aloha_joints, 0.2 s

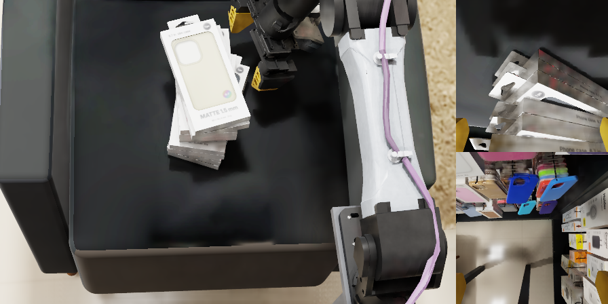R joints -13 77 98 -83 -6 -11, 274 -254 617, 47 0 -88, -1 -100 -1, 93. L joints 92 168 111 -37 -22 78, -82 654 85, -38 -8 -92, 24 -97 -1, 93. Camera -271 14 1236, 11 38 -92, 99 -9 8
[1.609, 2.932, 1.937, -0.647, -0.389, 1.353, 1.00, -0.225, 1.345, 1.709, -1.456, -0.101, -0.185, 1.00]

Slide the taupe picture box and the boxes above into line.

[1.626, 2.939, 1.979, -0.719, -0.380, 1.325, 1.00, -0.225, 1.345, 1.709, -1.456, -0.101, -0.185, 1.00]
